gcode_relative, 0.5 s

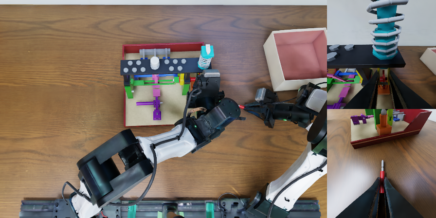R 331 -267 13, 29 80 -53, 94 -34 0, 9. L 377 -90 159, 97 4 -25, 4 -100 0, 22. Camera 24 27 900, 32 0 -95, 0 -100 0

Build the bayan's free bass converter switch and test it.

T1 G91 G1 X-0.5 Y0.3 Z33.1 A0.0 B0.2 C0.0 S0.0
T2 G91 G1 X0.0 Y0.0 Z0.0 A0.0 B0.0 C0.0 S0.0
